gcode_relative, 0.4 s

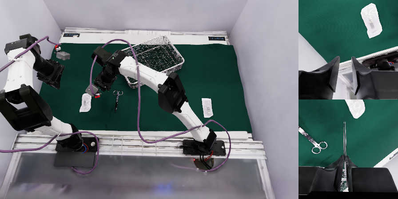R 289 189 117, -4 50 -86, 41 80 44, 5. L 240 406 163, 17 -8 -98, -40 -92 0, 28. Camera -185 -47 869, 45 1 -89, 3 -100 0

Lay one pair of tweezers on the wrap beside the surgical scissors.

T1 G91 G1 X-26.4 Y18.4 Z-17.3 A0.2 B-3.5 C15.1 S0.0
T2 G91 G1 X0.0 Y0.0 Z0.0 A0.0 B0.0 C0.0 S27.8
